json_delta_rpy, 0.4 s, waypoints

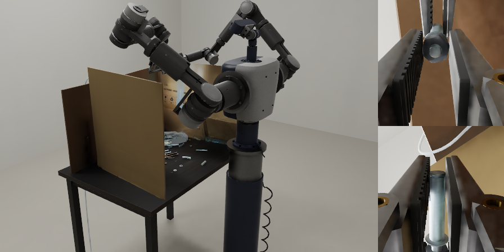R 596 -17 477, 51 83 -23, -56 12 -82, 10. L 551 25 513, 68 -50 -53, -56 11 -82, 16. Camera -712 1445 870, 55 -76 -34, -81 -59 0

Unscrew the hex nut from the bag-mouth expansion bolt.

{"right": {"rotation": {"roll": 0.0, "pitch": -0.1, "yaw": 0.0}, "grip": 0.00}, "left": {"position": {"x": -0.1, "y": 0.1, "z": -0.2}, "rotation": {"roll": -0.1, "pitch": 0.1, "yaw": -0.1}, "grip": 0.41}}
